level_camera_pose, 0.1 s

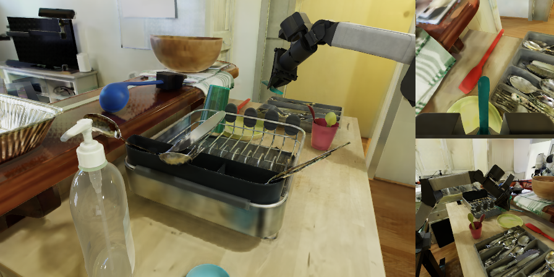R 221 220 862, -28 62 73, 95 31 10, 10. Camera 380, 1 44 90, 100 -2 0
R555555465472562573595531510010

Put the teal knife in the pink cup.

R565543461473563573593538501000
